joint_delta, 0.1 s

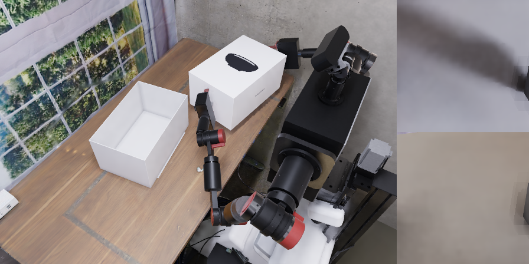R joints 100 -89 -18 -114 59 93 34, 379 -557 206, 94 11 -33, -34 6 -94, 63. L joints -106 -105 143 -86 -23 31 -88, 472 -148 200, 40 -89 -21, 34 -6 94, 62. Camera -28 759 1190, 34 -55 -76, -85 -52 0

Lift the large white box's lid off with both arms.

R493490502515513493479499 L506495499513490488517499
